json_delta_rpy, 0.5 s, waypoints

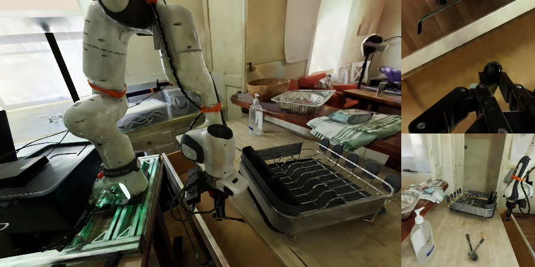R 338 -146 -16, -7 4 -100, 12 99 3, 23. Camera 286 -556 514, 5 90 -43, 99 -10 -11

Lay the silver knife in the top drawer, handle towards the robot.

{"arm": {"position": {"x": 7.8, "y": -10.7, "z": -97.3}, "rotation": {"roll": -1.9, "pitch": -4.7, "yaw": 21.3}, "grip": 0.00}}
